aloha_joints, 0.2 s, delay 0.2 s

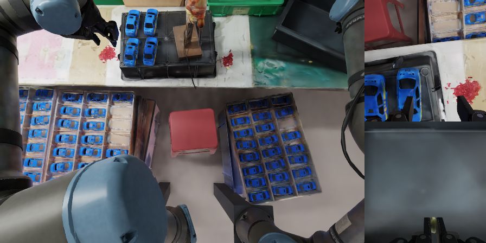R joints -105 -142 -51 -63 89 13, 814 -591 113, 25 -12 -96, -47 -88 -2, 10. L joints -68 -115 -74 -80 89 208, 672 341 223, -1 0 -100, 11 99 0, 56. Camera 292 58 758, 18 2 -98, 1 -100 -2
[-1.193, -2.007, -1.290, -1.405, 1.547, 3.626, 0.64, -1.831, -2.474, -0.883, -1.101, 1.545, 0.220, 0.11]

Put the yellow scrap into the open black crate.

[-1.191, -2.005, -1.290, -1.405, 1.546, 3.627, 0.64, -1.837, -2.607, -0.814, -1.039, 1.548, 0.213, 0.00]
